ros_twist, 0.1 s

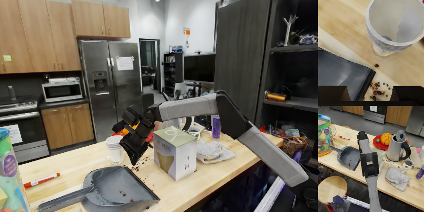R 505 269 48, 50 25 -83, 45 -89 0, 21. Camera 5 548 449, 74 -62 -27, -65 -76 -4

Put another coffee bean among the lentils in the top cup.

twist: {linear: {x: 0.003, y: -0.010, z: -0.027}, angular: {x: -0.04, y: 0.08, z: -0.02}}
gripper: {position: 0.021}
